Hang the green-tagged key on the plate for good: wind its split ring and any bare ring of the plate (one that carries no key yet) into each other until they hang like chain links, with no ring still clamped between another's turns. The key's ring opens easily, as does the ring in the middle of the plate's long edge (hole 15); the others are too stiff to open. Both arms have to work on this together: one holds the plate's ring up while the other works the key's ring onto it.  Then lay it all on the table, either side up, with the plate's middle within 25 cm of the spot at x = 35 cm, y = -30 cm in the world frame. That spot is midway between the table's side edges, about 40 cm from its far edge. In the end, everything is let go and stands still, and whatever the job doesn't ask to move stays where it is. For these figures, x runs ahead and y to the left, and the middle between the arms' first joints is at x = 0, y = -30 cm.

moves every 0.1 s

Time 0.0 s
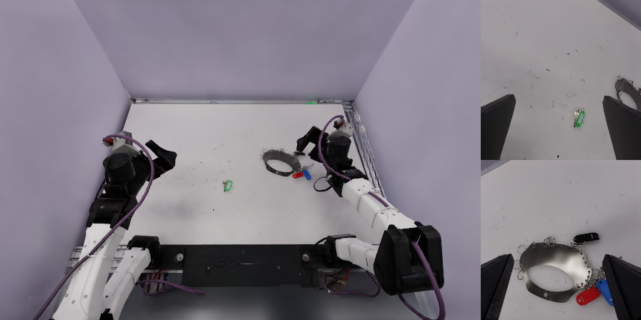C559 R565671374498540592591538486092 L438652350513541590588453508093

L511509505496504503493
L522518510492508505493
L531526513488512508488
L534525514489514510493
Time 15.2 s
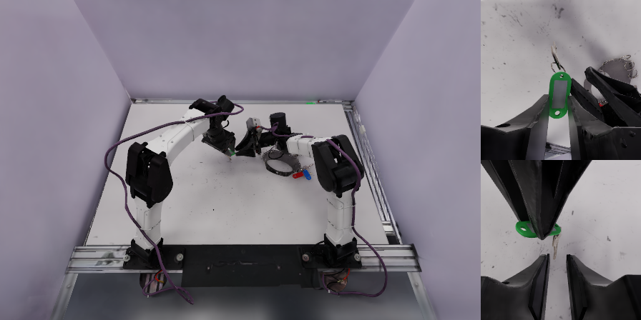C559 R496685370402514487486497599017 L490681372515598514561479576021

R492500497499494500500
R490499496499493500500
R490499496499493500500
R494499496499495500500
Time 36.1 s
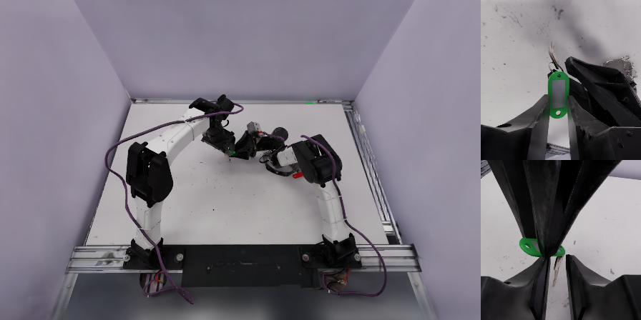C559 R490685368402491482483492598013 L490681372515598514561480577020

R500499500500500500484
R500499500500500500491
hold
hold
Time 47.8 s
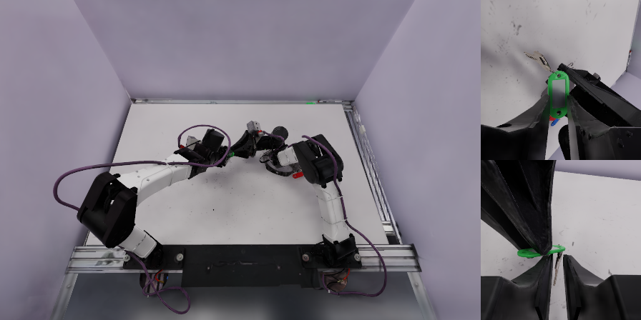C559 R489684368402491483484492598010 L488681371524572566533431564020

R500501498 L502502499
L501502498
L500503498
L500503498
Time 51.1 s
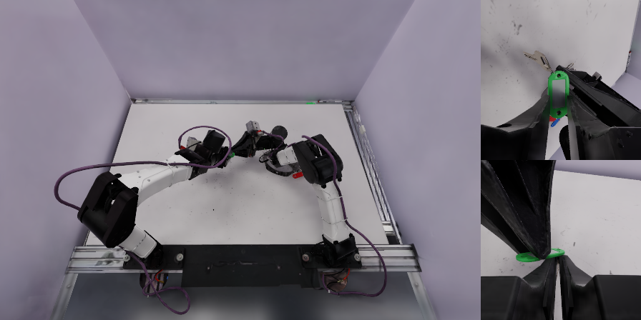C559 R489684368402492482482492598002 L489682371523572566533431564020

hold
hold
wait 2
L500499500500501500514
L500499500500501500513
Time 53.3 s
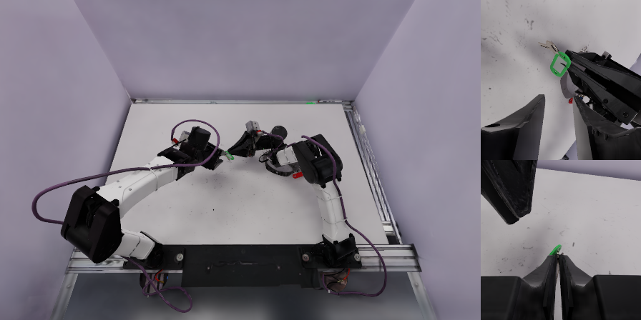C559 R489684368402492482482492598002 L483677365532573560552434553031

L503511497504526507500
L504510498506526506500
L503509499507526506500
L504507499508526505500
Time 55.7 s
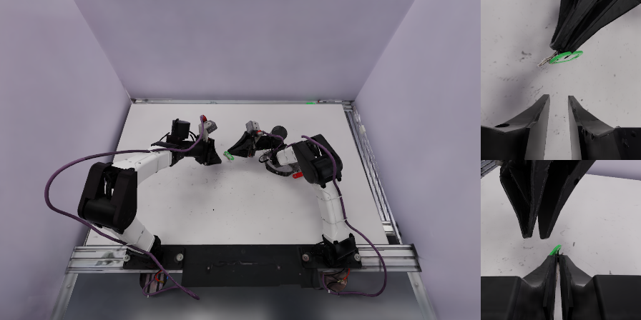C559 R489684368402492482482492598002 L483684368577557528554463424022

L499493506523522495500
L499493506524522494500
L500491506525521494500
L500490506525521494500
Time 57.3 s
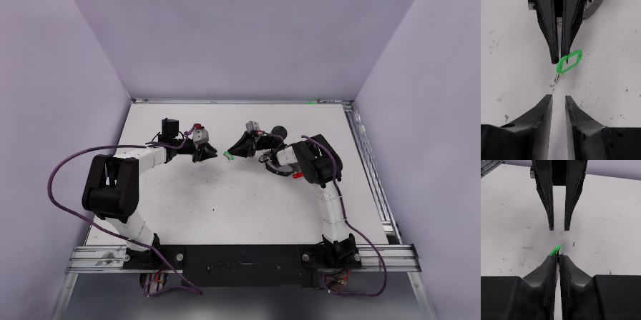C559 R489684368402492482482492598002 L481680371592535516513512402016

hold
hold
hold
hold
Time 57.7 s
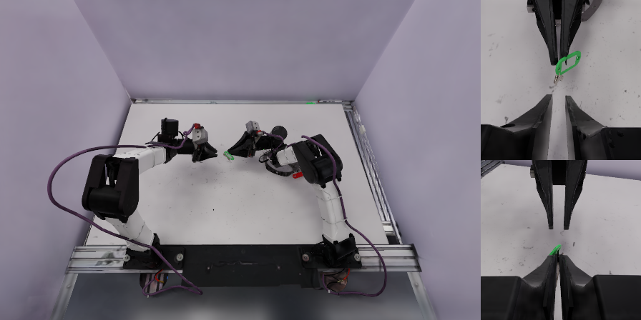C559 R489684368402492482482492598002 L481680370593534516512512401016

hold
R500500500500501495499
R499499499500502490499
R499497499500502486499
R498487500502502485499
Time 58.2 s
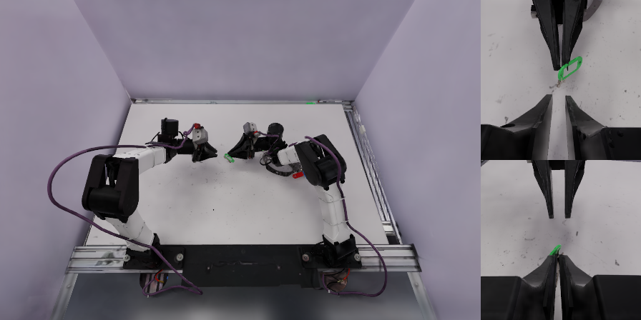C559 R488687368401500484484496599002 L481680370593534516512512401016

R499485500504502484499
R500490501503502482499
R500493500502501481499
R501493497501501481499
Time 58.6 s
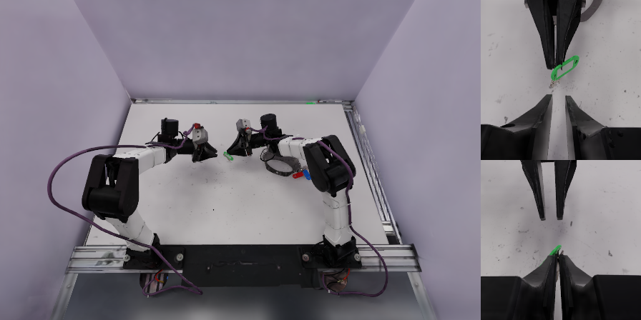C559 R487687370402517488487497599002 L481680370593534516512512401016

R502490495501500482499
R503487493501500483499
R502482494502500483499
R502480495503500484499
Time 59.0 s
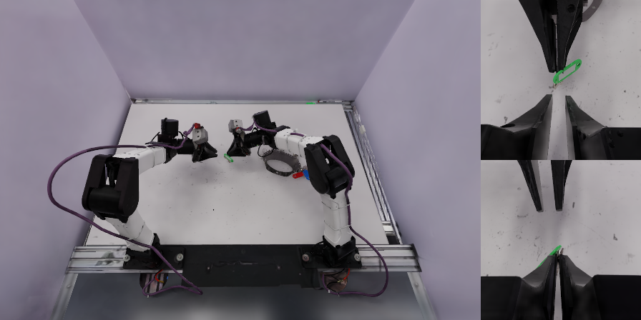C559 R487689369407536489489501599002 L481680370593534516512511401016

R502478495503499489499
R503478495502499494499
R503480496
R502477498502499502499
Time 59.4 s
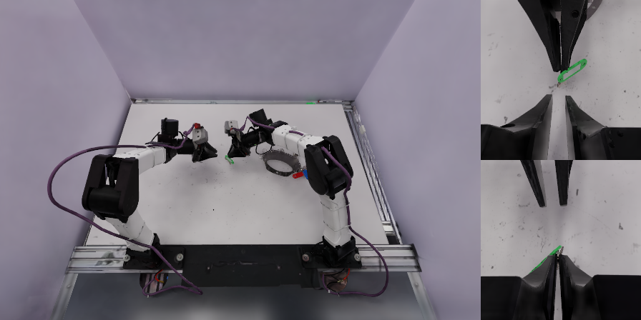C559 R488691368411545489490503599002 L481680370593534516512511401016

R499473500504498504499
R498472500504498505499
R498473500504498504499
R498477501503498504499
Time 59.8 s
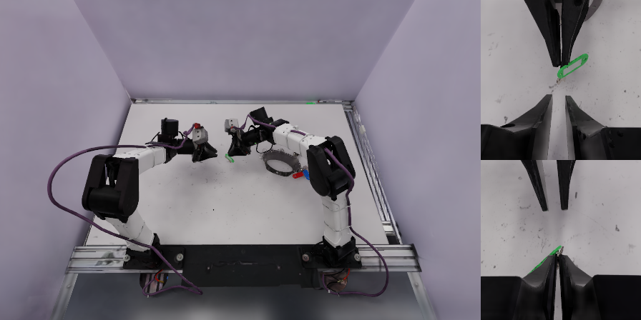C559 R488686368411545490489500599002 L481680370593534516513512401016

R498485500502498503499
R499496498
R500504497
R501505498
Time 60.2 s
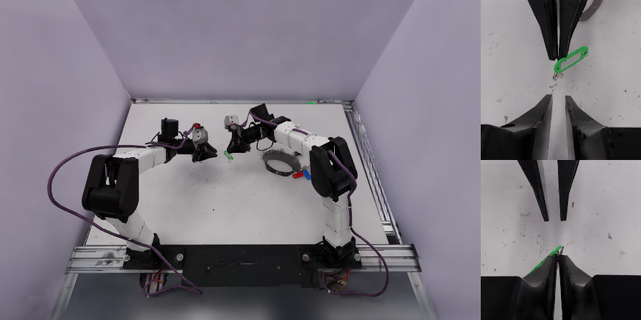C559 R488683368410543490488498599002 L481680370593534516513512401016

R501505499
R500506499
R500506499
R500506499
R501505500
R501505500
R501505500
R500505499 L504496497500497495495
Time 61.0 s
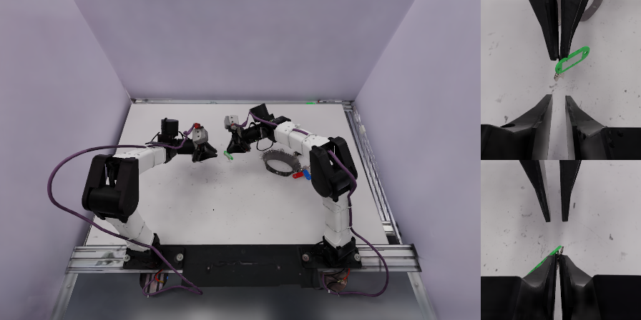C559 R488683368410542489487498599002 L481680370593534516513511402016

R500505499 L507493495501494490495
R500505499 L510489493502492486494
R501505500 L513476497505491483500
R501504500 L514463502509490482500
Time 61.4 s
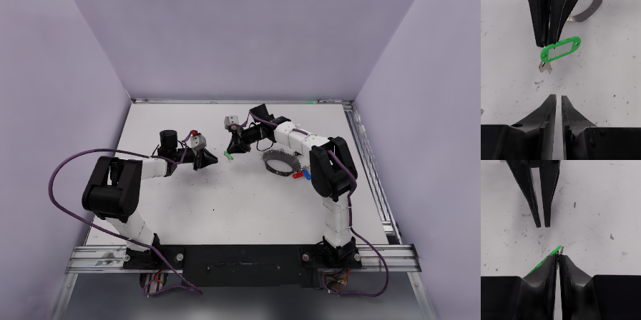C559 R488683368410543489487498599002 L482685366594526522522502403009

R500504500 L517459502511490481500
R500503500 L528463502511492485500
R500503501 L537468504510495490500
R500502501 L541475505508497494500
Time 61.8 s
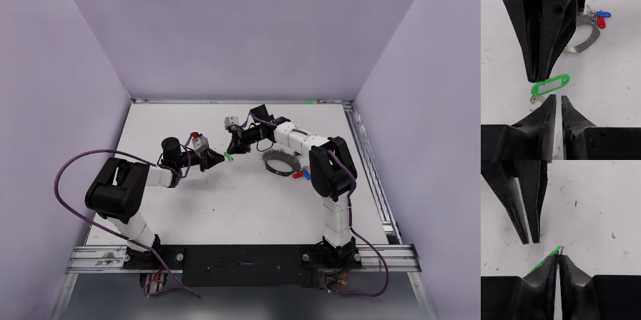C559 R488684368410543489487499599002 L490678364595514528528504404008

L528484506505497496500
L514495510504496497500
L505501513505496497500
L503501512505497498500
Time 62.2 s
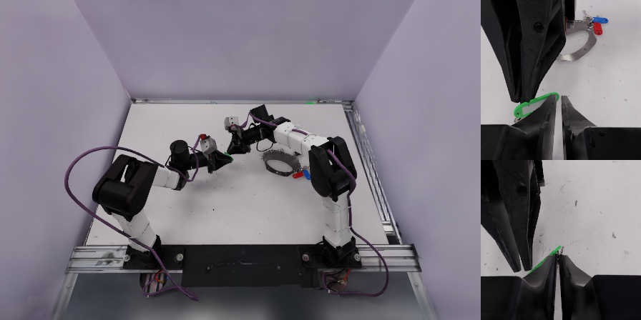C559 R488684368410543489487499599002 L495680364595513529528503404008

L501501511505498498500
L501498510506498498500
L501498509506499498500
L500498508505499498500
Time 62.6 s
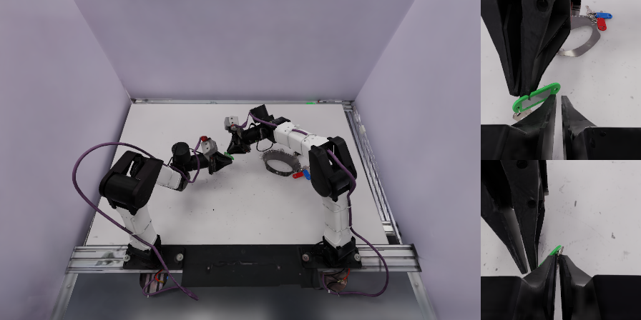C559 R488684368410543489487499599002 L495684365595513529529503404008

L499497509505499498500
L498496509506499498500
L497498510505499498500
L497497510505499498500
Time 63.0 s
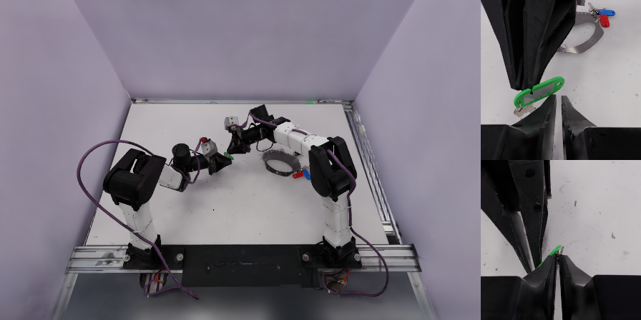C559 R488684368410543489487499599002 L494686366595513530530504405008

L498494508505499498500
L499491507505500498500
L500489506505500498500
L500490506505500499500
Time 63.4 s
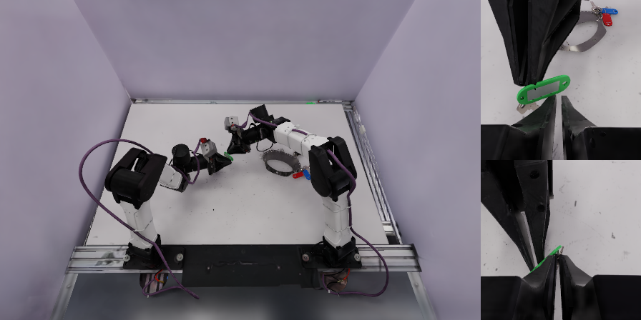C559 R488684368410543489487499599002 L494687366594512530530504405008

L500490506505500499500
L500490506505500499500
L500490505505500499500
L500491505504500499500
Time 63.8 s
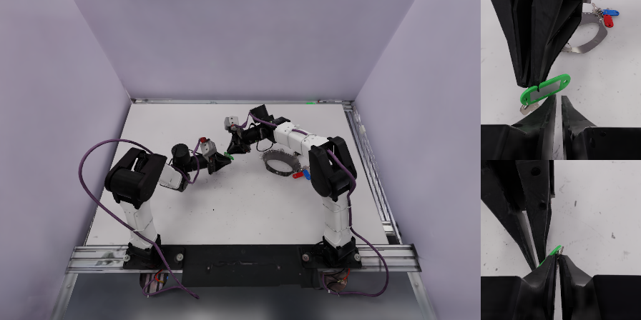C559 R488684368410543489487499599002 L494686367594512531530505405008

L501493504503500499500
L501495502
L501497501
hold
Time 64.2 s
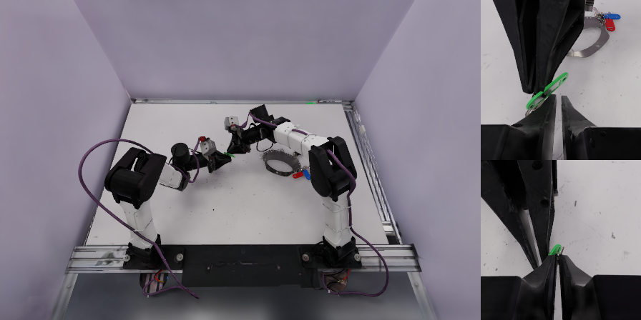C559 R488684368410543489487499599002 L494685368595510531530507405008

hold
hold
L490499499500507501500
L480499499500513502500
R500499500506496500499 L472500499499518503507
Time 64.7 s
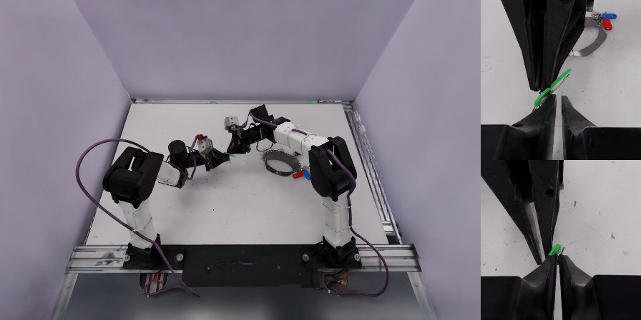C559 R488684368410543489487498599002 L490683369596510526525508404009

R500500499512493499499 L470503496498520504508
R500500498511493498499 L481505492498517504506
R501499497510493498499 L484503492497511503500
R500498497509494498499 L489501490495508502500
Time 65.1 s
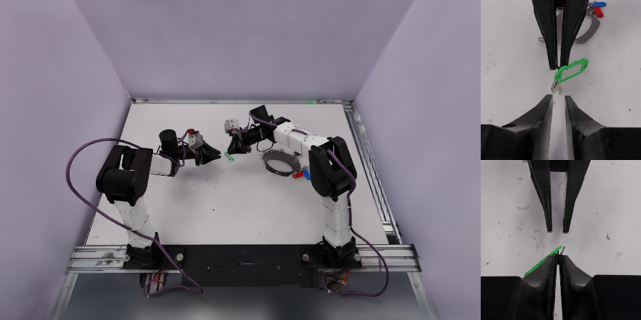C559 R489685368411544488482490598002 L483683371598512514513510401015

R498496498510494498499 L489497492496505501500
R498495498509495498499 L488493497497503500500
R497494498508495499499 L490493497498503500500
R497493499508496499499 L492495497497503500500
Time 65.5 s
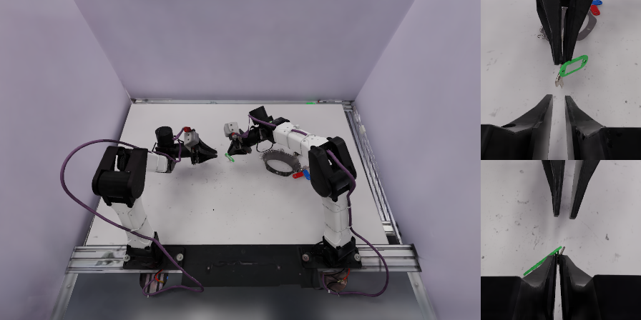C559 R489687368412546487478484596002 L480682371598513512511509401015

R497492500507496499499 L493495497497503500500
R497491499512493498499 L495496496498502500500
R497491498517490498499 L497497494
R497490499522488498499 L500498493
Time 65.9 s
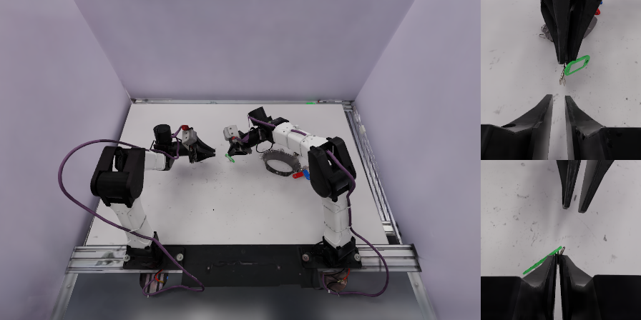C559 R489688367414549486472476593002 L478681372598513512511509401015

R497489499524487498499 L500498493
R498487499526486498499 L500498494
R498486498526486497499 L500498494
R499484498527485497499 L500499494
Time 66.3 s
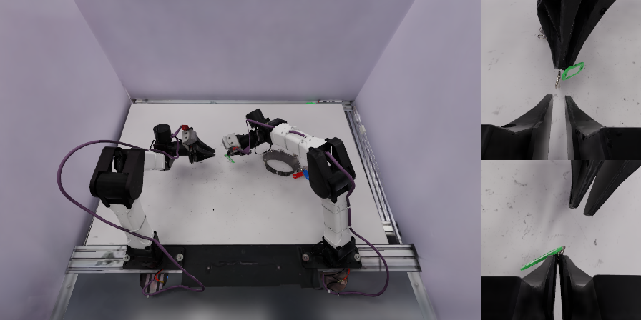C559 R489690368417554486460459582002 L478680371599513511510509401015

R499484497527485497499 L500500496
R500484497526485498499 L500502497
R501486496526485497499 L500502498
R502488495519489498499 L500502499
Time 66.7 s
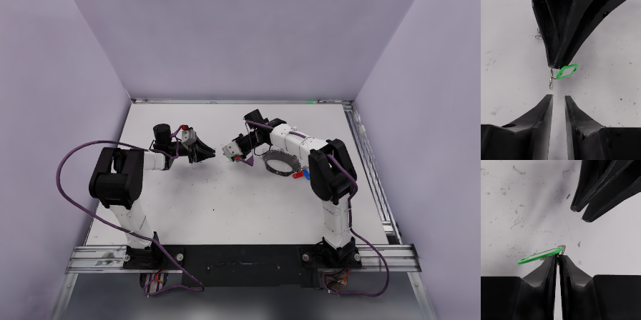C559 R489689369420559488449444565002 L478680371599513510509508401015

R502489495513493498499 L500502499
R501489496507496499499
R501489497505498499499
R500488496503499500499
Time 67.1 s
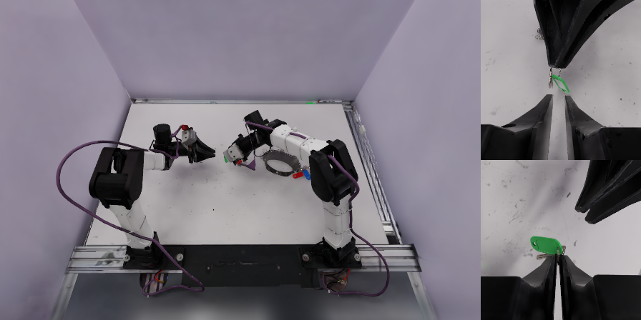C559 R490689369421561489446440559002 L478680371599513510509508401015

R500488496
R500489496
R500492497
R500498498
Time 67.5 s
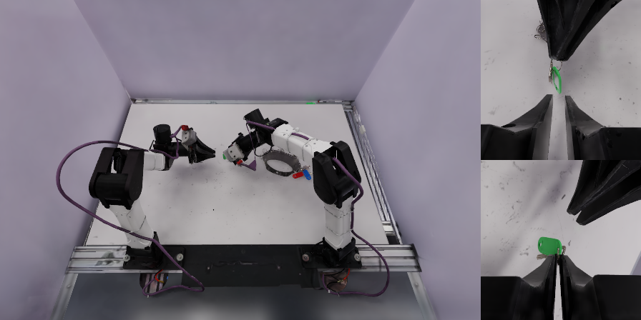C559 R490686368421560490446438557002 L478680370599513510509507401015

R500502499
R500503500
R500502500
R500502500
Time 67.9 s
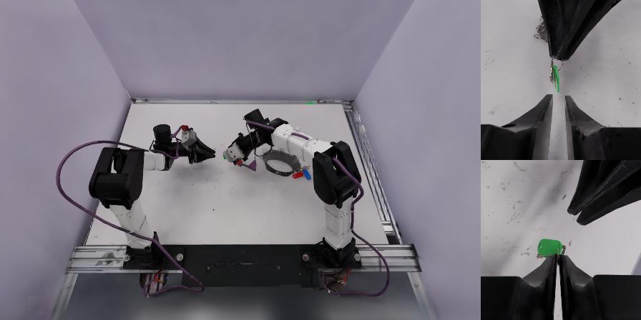C559 R490686368421561490445439557002 L478680370599513510509508401015

R500502500
hold
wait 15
R500501501494502502499
R500500502488504505499
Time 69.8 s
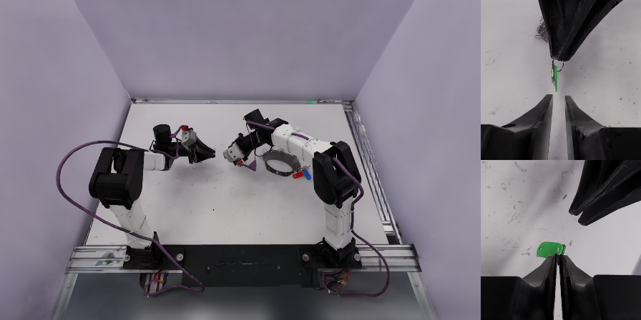C559 R490686368421560489446439558002 L478680370599513510509508401015

R500500502482507508499
R498500502477508510499
R499499504476509511499
R500498504475509512499
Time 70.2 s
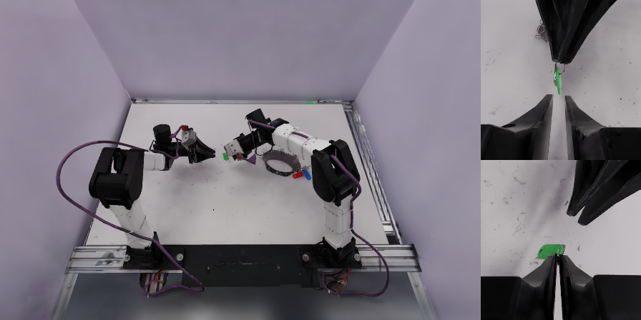C559 R489686367416553486454447571002 L478680370599513510509508401015

R499498503474509512499
R499498501474509512499
R499499501474509512499
R499499501474508512499
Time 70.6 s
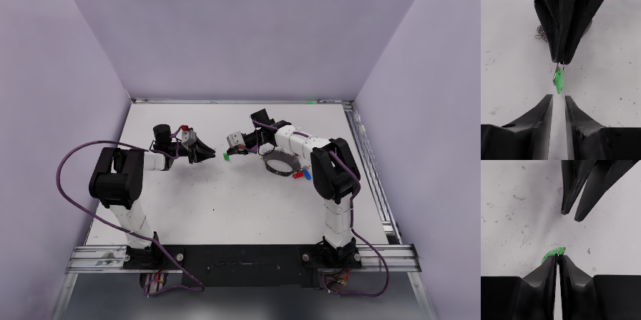C559 R489686367411543484465458584002 L478680370599513510509508401015

R499497503474508513499 L504500501499500502500
R498496504475508513499 L508500502499500504500
R499496504476508512499 L511500502498500505500
R499495504478507511499 L512496506500499505500
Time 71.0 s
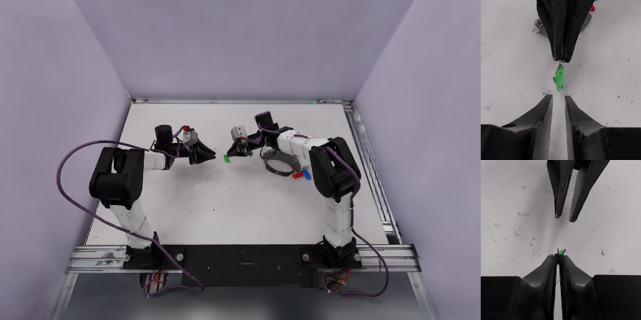C559 R488686366406530485478477595002 L479682370598516510509504401015

R499494505482506510499 L513492506502500505500
R499494505483505510499 L513491506503500505500
R500494505484505509499 L512489507504499505500
R501495505484505509499 L512488507504499505500
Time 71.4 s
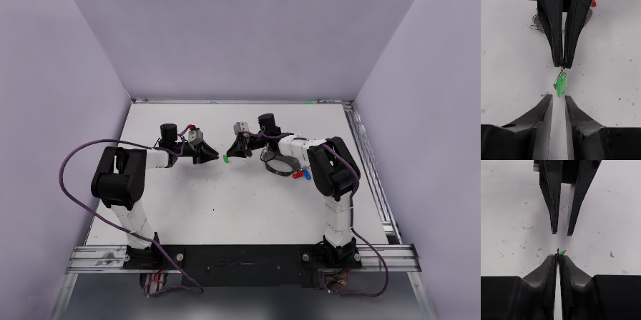C559 R487685366403520487485491598002 L482684371597520510509502400015

R501495505489504507499 L510487506504500504500
R501495505493502505499 L507487506504500502500
R501495505497501504499 L504487505505500501500
R502497505498500502499 L504487504505500501500
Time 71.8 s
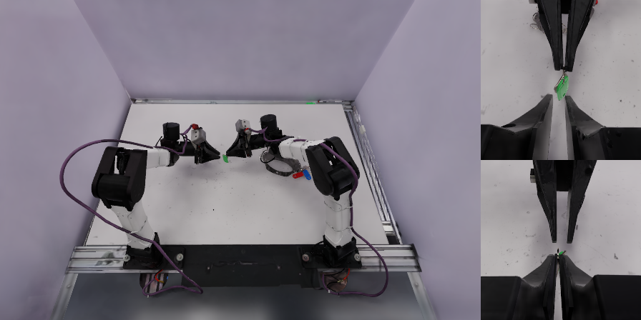C559 R487684366402515488488497599002 L483684371597522510510502401015

R502499504 L504487504505500501500
R503501504 L504487504505500501500
R502501504 L504487504505501500500
R501499504 L503490503504501500500
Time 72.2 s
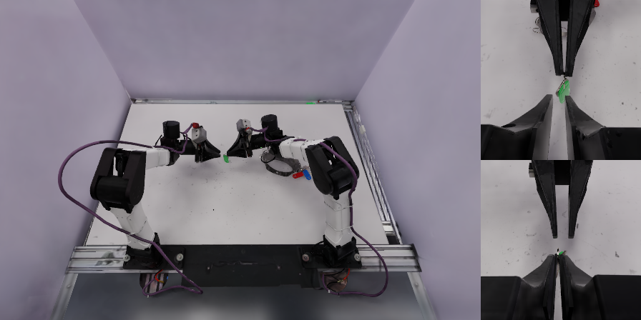C559 R488685367402515488488500599002 L484681372597523511510506401015

R500497503 L501496502
R499496502
R499496502
R499496503
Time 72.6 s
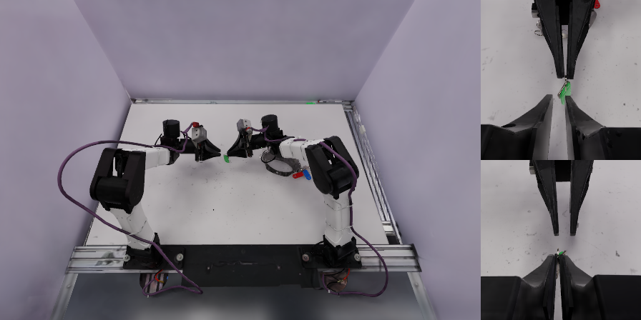C559 R488685367402514488488500599002 L484680372597523511509507401015

R499496502
R499498502
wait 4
L504501500
L506502499
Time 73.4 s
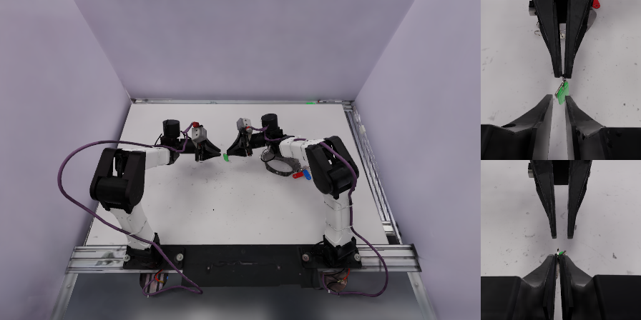C559 R488684368402514488488499599002 L484680372597523510509507401015

L508502499
L509503500
L508504500
L508506500
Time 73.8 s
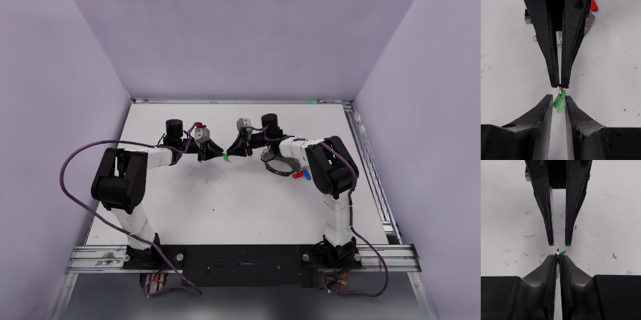C559 R488684368402514488488499599002 L487680371597522510508509401015

L505507500498498500500
L502508500497498500500
L500509499496498500500
L499510498496498500500
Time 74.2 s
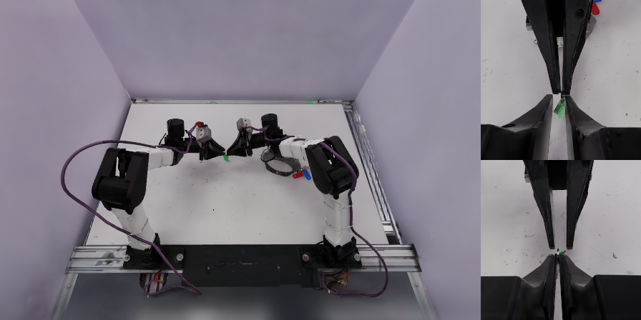C559 R488684368402514488488499599002 L488679372597522510508510401015

L499510498496499500500
L499511498496499500500
L499511497496499501500
L499511497496499501500
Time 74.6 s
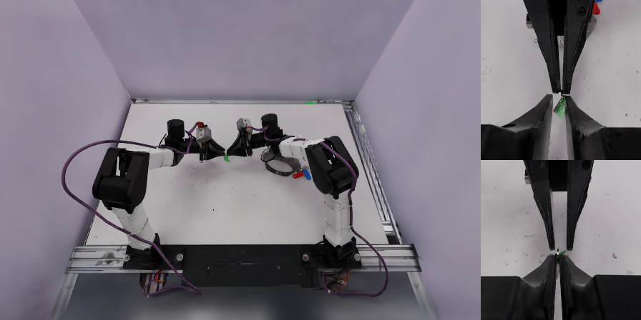C559 R488684368402514488488499599002 L488680372597522511509508401015

L499508498
L500504499
hold
hold
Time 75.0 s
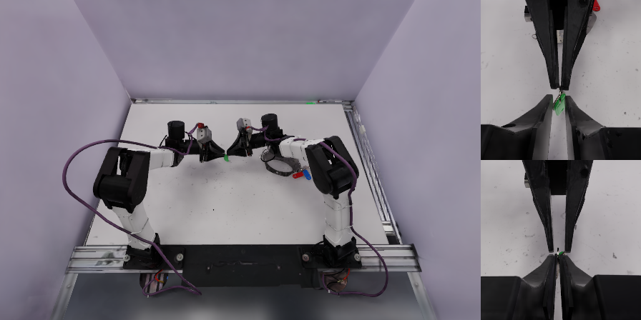C559 R488684368402514488488499599002 L488681372597523511510507401015

hold
L500501499
L500501498
L500501498500500500484
L500501498500500500484
L500500499501500500491
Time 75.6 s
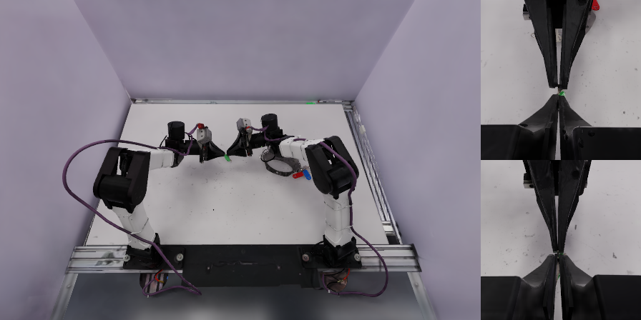C559 R488684368402514488488499599002 L488682371597523511510506401004

hold
hold
hold
hold
